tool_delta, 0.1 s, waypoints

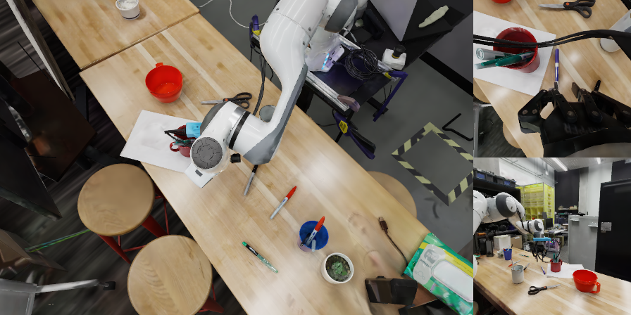R -54 900 450, 2 92 39, 100 -3 1, 40. Camera 962, 0 89 46, 100 0 0

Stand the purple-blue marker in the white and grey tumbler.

R493486516502509502499
